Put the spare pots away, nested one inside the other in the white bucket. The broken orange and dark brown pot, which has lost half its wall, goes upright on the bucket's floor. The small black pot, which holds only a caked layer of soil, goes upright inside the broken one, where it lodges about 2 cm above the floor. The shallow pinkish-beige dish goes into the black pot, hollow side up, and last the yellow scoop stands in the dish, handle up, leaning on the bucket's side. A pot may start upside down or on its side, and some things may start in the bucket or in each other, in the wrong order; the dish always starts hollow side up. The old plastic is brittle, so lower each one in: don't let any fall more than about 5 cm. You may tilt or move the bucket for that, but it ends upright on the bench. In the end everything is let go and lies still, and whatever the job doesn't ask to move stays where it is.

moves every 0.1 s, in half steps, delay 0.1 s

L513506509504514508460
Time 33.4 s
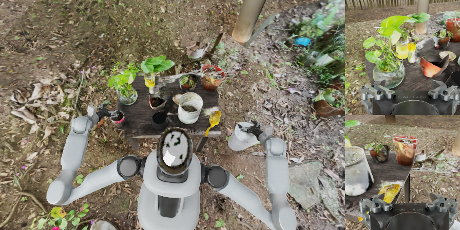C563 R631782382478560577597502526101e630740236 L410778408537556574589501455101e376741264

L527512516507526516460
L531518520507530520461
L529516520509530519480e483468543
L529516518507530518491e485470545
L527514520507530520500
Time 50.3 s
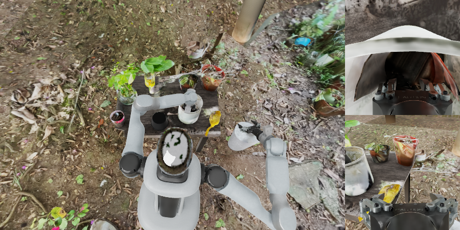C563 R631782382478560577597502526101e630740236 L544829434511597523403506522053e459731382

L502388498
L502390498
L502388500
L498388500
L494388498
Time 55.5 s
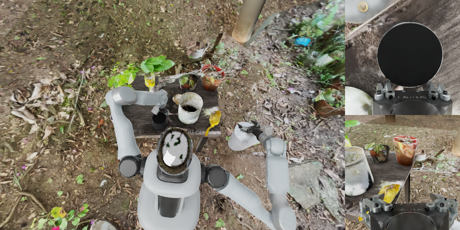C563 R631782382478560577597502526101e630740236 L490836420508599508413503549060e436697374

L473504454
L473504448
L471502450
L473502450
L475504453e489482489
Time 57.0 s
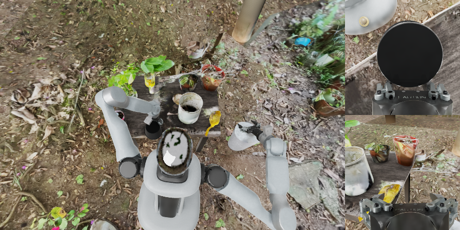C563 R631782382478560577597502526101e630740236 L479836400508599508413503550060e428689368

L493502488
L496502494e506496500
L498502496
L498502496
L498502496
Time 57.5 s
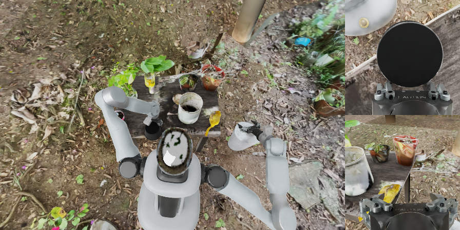C563 R631782382478560577597502526101e630740236 L478836399508599508413503550060e428688367

L498502496
L498502496
L498502496
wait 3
L504460508
L511420519
L516422525503490488500
L513446515503476478500
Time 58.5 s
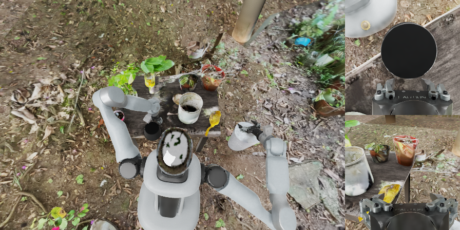C563 R631782382478560577597502526101e630740236 L479827400508599507413504549061e426684363

L502460500498470474500
L502458500500472474500
L494466494500472474540
L491472487500472474540
L483482479498470474530e426514442
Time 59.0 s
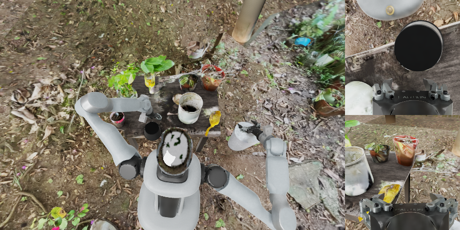C563 R631782382478560577597502526101e630740236 L478817399528595511406524525080e408683351

L482488473498470474511
L476492469498470474500
L478492469500472474500
L476494469500470474500
L478492467498470474500
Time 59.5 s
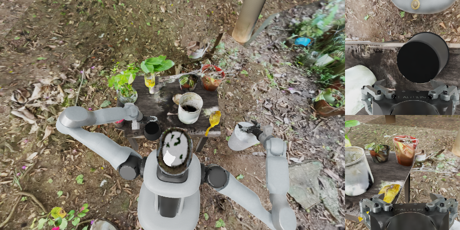C563 R631782382478560577597502526101e630740236 L472815392545587520411546499100e388690333

L478492469498472474500
L476492471500472474500e441564391
L474494472500470472500e471522412
L478496469498470472500
L472502470497470476500
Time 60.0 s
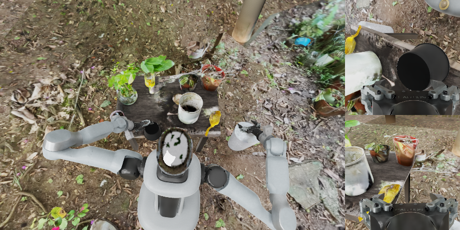C563 R631782382478560577597502526101e630740236 L465813383559573535431568475100e375700310

L474504472499470478500
L478510471501472478500
L482512471503472476500
L487516477513474479500
L491520479521476483500
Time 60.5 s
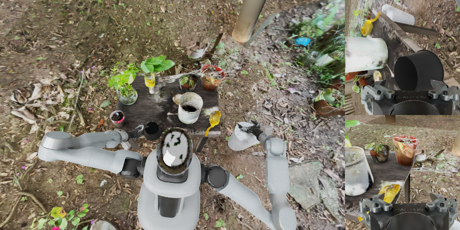C563 R631782382478560577597502526101e630740236 L461815376562559551453580463100e376696306

L499526476521476481500
L499530478523476483500
L499534482523476483500
L499538482523478483500
L499538484523478485500
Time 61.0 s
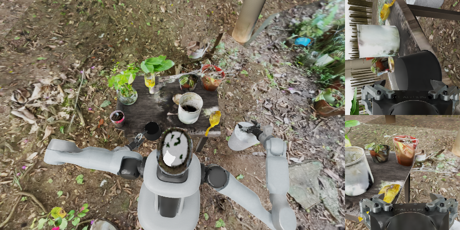C563 R631782382478560577597502526101e630740236 L462821371557535574476594474100e371718306

L497540482523476485500
L497526490513486491500
L496526492512488493500
L496520496517484491500
L499528490515486491500
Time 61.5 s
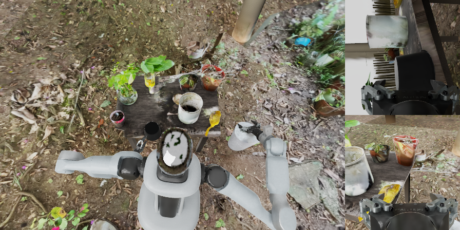C563 R631782382478560577597502526101e630740236 L463828367546513588493599489100e371745299

L496518496510492495500
L494516498506494498500e510536469
L496512498510492495500e514540463
L496514500510490495500
L496514500510490495500
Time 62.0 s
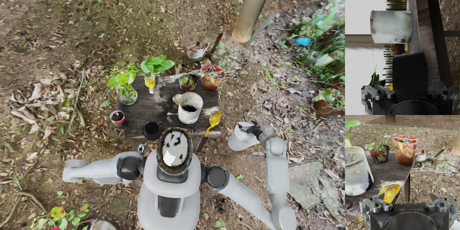C563 R631782382478560577597502526101e630740236 L464832365540504592499600496100e374759291

L494514498510490495500
L494512498508492498500
L494508502506496502500e510516473
L494504504e505504480
L492502506
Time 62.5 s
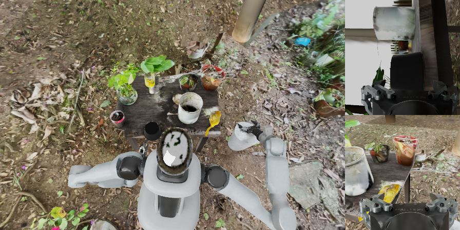C563 R631782382478560577597502526101e630740236 L463834364535498594502600502100e378766286

L496500506
L496500504
L496500504
L496500502
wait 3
L505498514
L510496525
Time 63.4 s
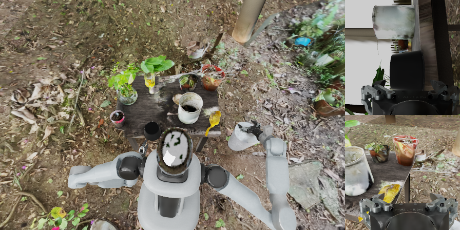C563 R631782382478560577597502526101e630740236 L463834365535498594501600502100e378766285

L514492533
L514494531
L512494525e507508484
L511496519e507508478
L507498518
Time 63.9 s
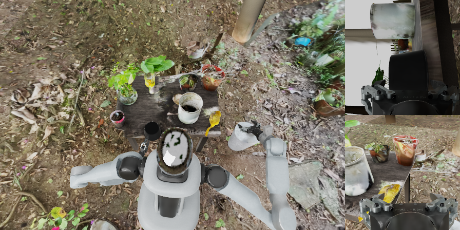C563 R631782382478560577597502526101e630740236 L466834372535498594501600502100e379768286

L507496518
L507496516
L506496508
L506498508e507506480
L509498511e509508477
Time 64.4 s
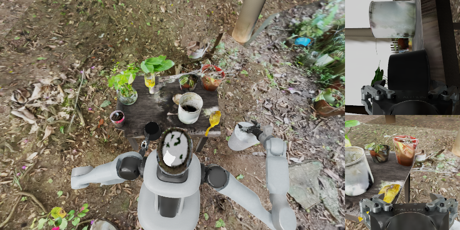C563 R631782382478560577597502526101e630740236 L467833375536498593501600502100e380770285

L505498512
L502498508500500498460
L502498502500500498460
L500498502500500500460
L502498500500500500460
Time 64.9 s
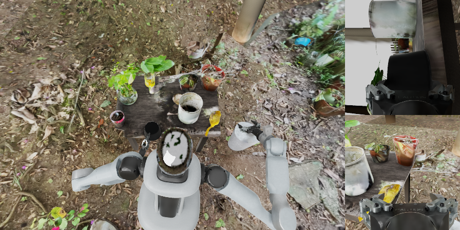C563 R631782382478560577597502526101e630740236 L467833377535498594501600502089e381771282

L502498500500500500460
L502498500500500498460
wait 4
L500488504496504500490
L500478506492508502490
L499468510486514505490
